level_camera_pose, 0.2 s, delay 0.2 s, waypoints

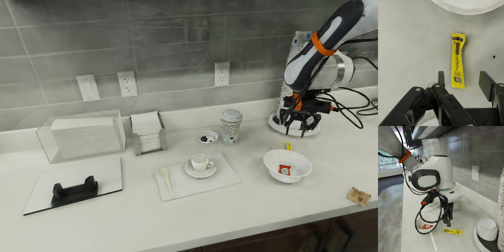R 398 437 701, 0 100 3, -89 -2 46, 50. Camera 527, -2 48 88, 100 5 0
R600609425500600503411498546050

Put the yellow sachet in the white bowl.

R599610427501600500411501546050
